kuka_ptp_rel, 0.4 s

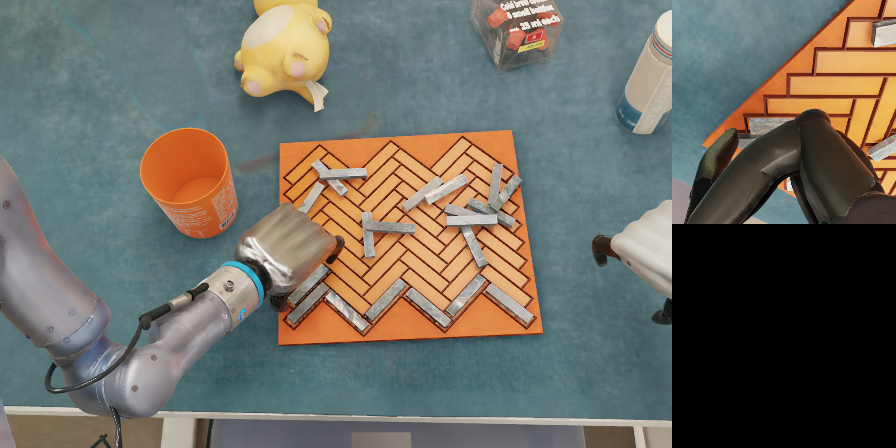R joints 30 -65 -6 -106 -79 55 -33, 302 -259 86, -22 27 -94, 77 64 0, 72, tips -38 85 122, -51 143 130, -52 80 88, -62 79 67, -76 79 55. L joints -66 -94 13 -104 35 73 46, 324 104 26, -17 -19 -97, 76 -65 -1, 71, tips 23 83 127, 39 142 134, 41 76 89, 54 80 72, 68 78 57. Camera -3 -3 862, 44 8 -90, 5 -100 -6

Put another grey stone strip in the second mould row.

R: GRIP(76.5)
L: PTP_REL {A1 -12.10, A2 1.76, A3 -6.36, A4 3.27, A5 -10.27, A6 -8.42, A7 3.86}
L: GRIP(77.0)
